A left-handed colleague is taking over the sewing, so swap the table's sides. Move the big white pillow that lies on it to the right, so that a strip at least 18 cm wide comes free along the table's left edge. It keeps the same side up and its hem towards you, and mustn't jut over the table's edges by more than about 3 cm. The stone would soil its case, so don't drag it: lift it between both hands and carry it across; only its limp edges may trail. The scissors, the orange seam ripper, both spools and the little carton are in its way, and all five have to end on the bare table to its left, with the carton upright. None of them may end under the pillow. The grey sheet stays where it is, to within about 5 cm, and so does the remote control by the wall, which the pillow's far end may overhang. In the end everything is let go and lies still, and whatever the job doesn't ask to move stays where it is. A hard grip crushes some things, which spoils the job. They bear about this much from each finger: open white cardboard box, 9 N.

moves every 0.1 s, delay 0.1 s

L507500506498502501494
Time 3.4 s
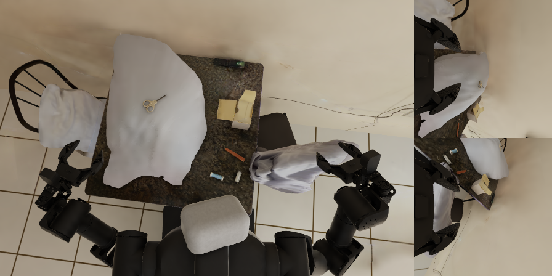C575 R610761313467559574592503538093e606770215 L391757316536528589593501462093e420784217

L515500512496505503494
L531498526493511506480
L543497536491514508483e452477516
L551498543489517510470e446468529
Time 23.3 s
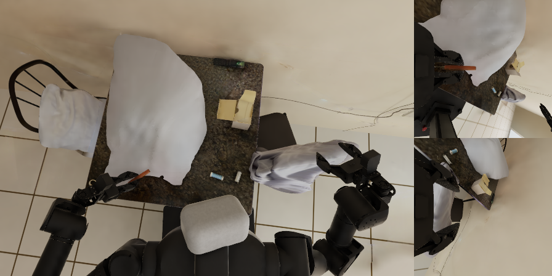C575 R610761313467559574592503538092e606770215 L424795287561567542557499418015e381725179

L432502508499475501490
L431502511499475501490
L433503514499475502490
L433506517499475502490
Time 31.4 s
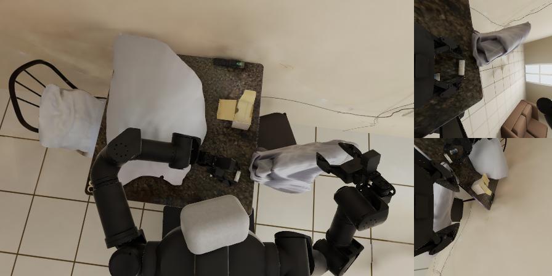C575 R610761313467559574592503538092e606770215 L533814289567571477468499405058e424713292

L494465504
L496475502
L497488500
L499496499
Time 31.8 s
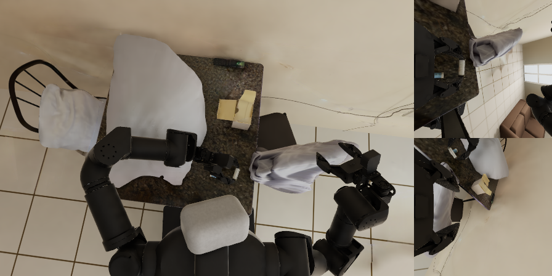C575 R610761313467559574592503538092e606770215 L531803291567571477468500405058e420705290

hold
hold
L492500498
L483500496500499499490
L464500494500498499490
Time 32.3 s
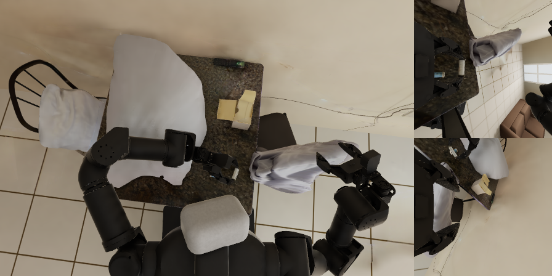C575 R610761313467559574592503538092e606770215 L529802290568570477468500405058e417704288

L450501492499497499490
L440501491498496498490
L436501490498496498490
L435501489498496498490
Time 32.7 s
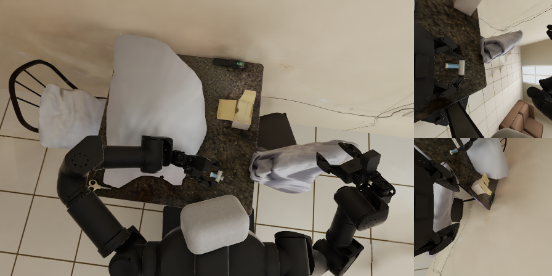C575 R610761313467559574592503538092e606770215 L509802287570568479471501404058e399704278

L436501490499496497490e444513441
L436501490499495497490e448518432
L437500491498494497490
L438499492499495498490
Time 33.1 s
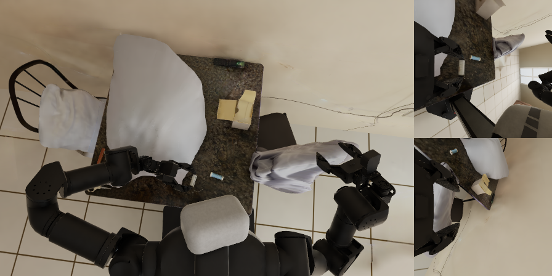C575 R610761313467559574592503538092e606770215 L482802283573566481475501403058e378709254

L437500495499495498490
L437499497500494498490
L436500498500494499490
L438499499501493499490
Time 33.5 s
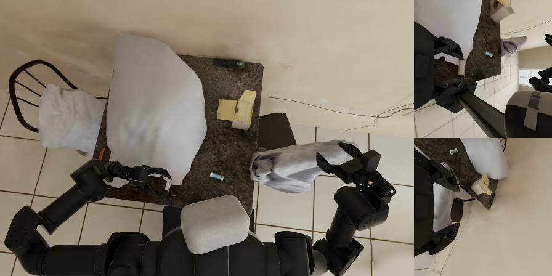C575 R610761313467559574592503538092e606770215 L456802278574565483478499402058e369721223

L436498501502494500490
L435500497501494501490
L435501494501495504490
L452517492501496506490
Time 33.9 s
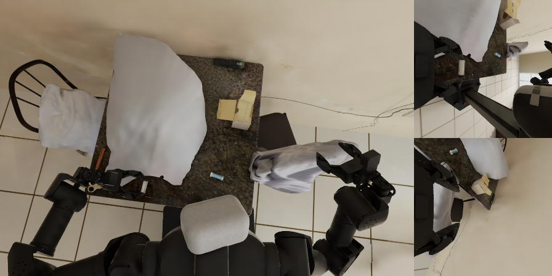C575 R610761313467559574592503538092e606770215 L430802276575565488484500401058e372731205

L468532492501497507490e505510489
L486533492500499504490e503510498
L497527497
L500520500
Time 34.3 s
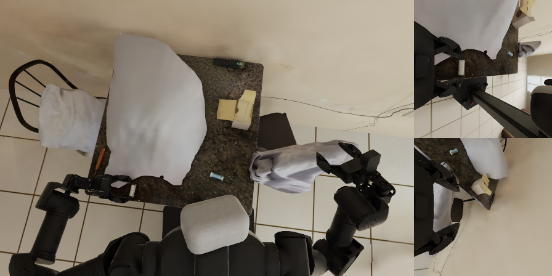C575 R610761313467559574592503538092e606770215 L419813274570571491487501401058e374734201

L500516499
L500508499499500500514
L500503499499500500509
L500501500500500500507
